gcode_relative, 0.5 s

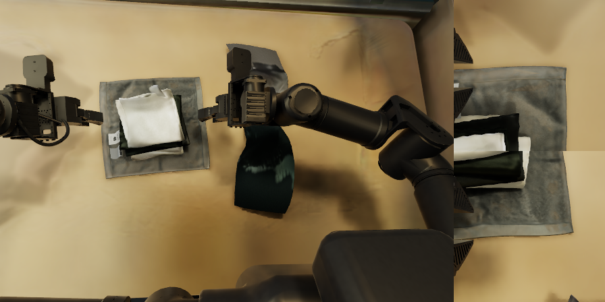R 417 153 75, 16 35 -92, 6 -94 -34, 31. L 402 469 80, 19 -12 -98, 6 -99 13, 27. Camera 159 193 846, 20 -11 -97, -2 -99 11

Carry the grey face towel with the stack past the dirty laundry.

T1 G91 G1 X1.5 Y3.2 Z-12.5 A0.2 B0.1 C0.0 S29.7
T2 G91 G1 X-1.0 Y0.3 Z-15.5 A0.0 B0.0 C0.0 S28.4
